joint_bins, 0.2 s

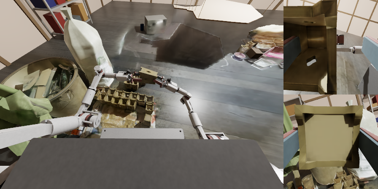R joints 120 -86 -92 -49 117 78 -89, 623 -92 527, 29 90 33, 94 -20 -28, 69. L joints -118 -97 98 -71 -89 86 65, 608 1 549, -11 -99 4, -96 12 27, 77. Torso joints 109. Base. Camera 117 0 1046, 56 1 -83, 1 -100 0

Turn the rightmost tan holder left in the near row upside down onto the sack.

128 128 128 128 128 128 128 89 127 130 127 128 126 130 128 255 128 128 128 128
